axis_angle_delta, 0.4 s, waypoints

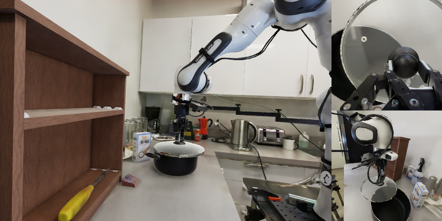R 500 -240 191, -1 0 -100, 30 95 0, 46. Camera 424 530 354, 19 -98 -4, -98 -20 5

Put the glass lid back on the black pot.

position: 1.8 -7.8 0.0; rotation: -0.19 -0.95 -0.26 0.9; gripper: 0.6
